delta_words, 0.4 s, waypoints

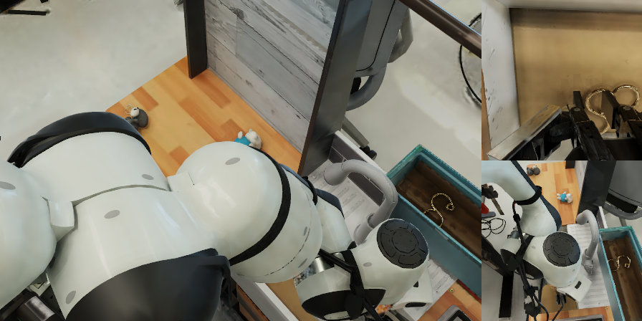R 204 977 218, -1 100 -5, -70 3 72, 26. Camera 1033, 0 87 49, 100 0 0

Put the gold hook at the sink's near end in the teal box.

R right 6 down 29 away 5 tipaway 1 tipright 1 close 1
